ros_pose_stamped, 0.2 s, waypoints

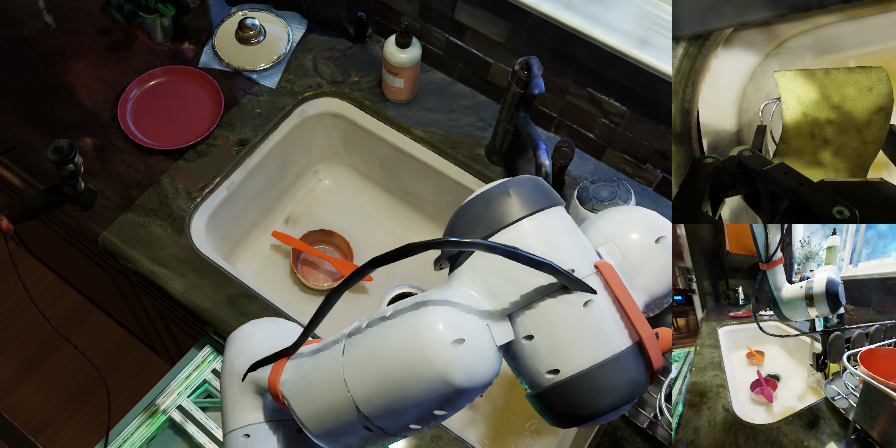R 554 -180 -68, 13 -22 -97, -98 15 -17, 88. Camera -112 -182 1098, 38 32 -87, 65 -76 0
pose: {position: {x: 0.5536, y: -0.1801, z: -0.0682}, orientation: {x: 0.641, y: -0.757, z: 0.127, w: 0.020}}
gripper: {position: 0.0876}

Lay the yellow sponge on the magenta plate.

pose: {position: {x: 0.5550, y: -0.1798, z: -0.0647}, orientation: {x: 0.644, y: -0.754, z: 0.127, w: 0.020}}
gripper: {position: 0.0479}
